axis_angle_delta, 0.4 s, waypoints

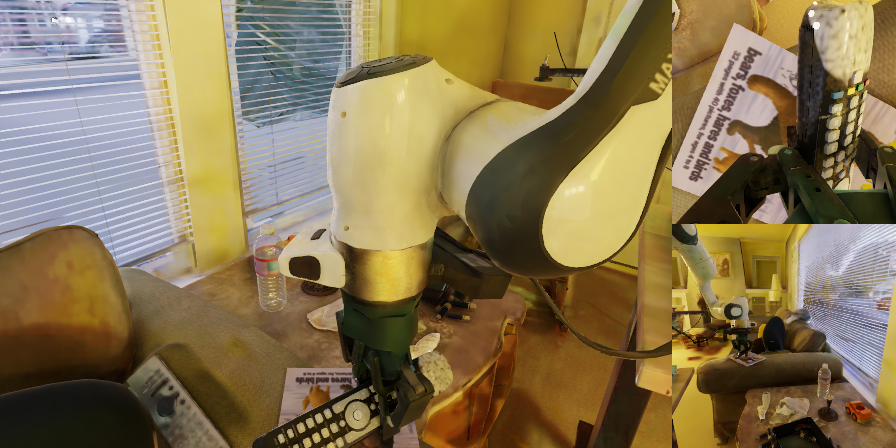R 356 493 183, 0 -2 -100, -88 48 -1, 43. Camera 203 788 544, 52 -75 -40, -83 -56 -1

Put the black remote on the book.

position: 0.1 1.1 -1.0; rotation: 0.99 0.07 -0.09 1.5; gripper: 0.9
